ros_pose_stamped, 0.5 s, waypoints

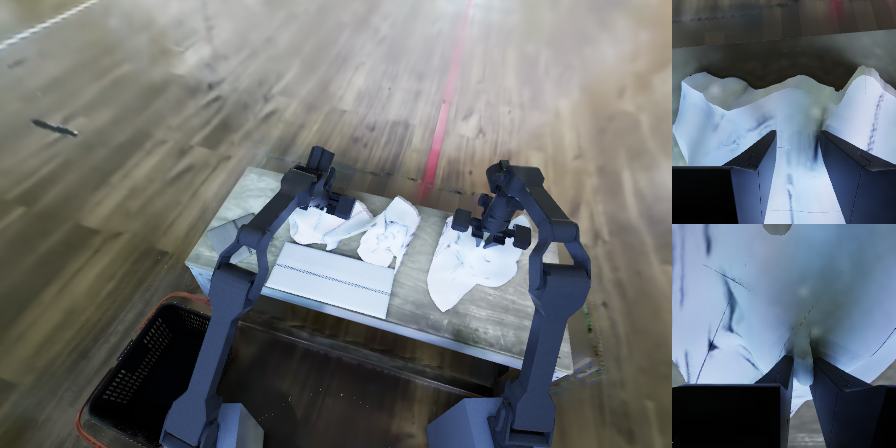R 427 -355 64, -2 1 -100, -36 -93 0, 7. L 560 57 82, 52 -24 -82, -41 -91 1, 31. Camera -101 67 822, 62 -4 -78, -3 -100 3
right_pose: {position: {x: 0.4270, y: -0.3547, z: 0.0639}, orientation: {x: -0.983, y: 0.182, z: 0.009, w: 0.004}}
right_gripper: {position: 0.0070}
left_pose: {position: {x: 0.5605, y: 0.0570, z: 0.0816}, orientation: {x: 0.934, y: -0.198, z: 0.291, w: 0.065}}
left_gripper: {position: 0.0310}

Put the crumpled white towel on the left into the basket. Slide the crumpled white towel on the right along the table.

right_pose: {position: {x: 0.4269, y: -0.3547, z: 0.0639}, orientation: {x: -0.983, y: 0.182, z: 0.009, w: 0.004}}
right_gripper: {position: 0.0000}
left_pose: {position: {x: 0.5606, y: 0.0568, z: 0.0839}, orientation: {x: 0.932, y: -0.198, z: 0.295, w: 0.067}}
left_gripper: {position: 0.0309}
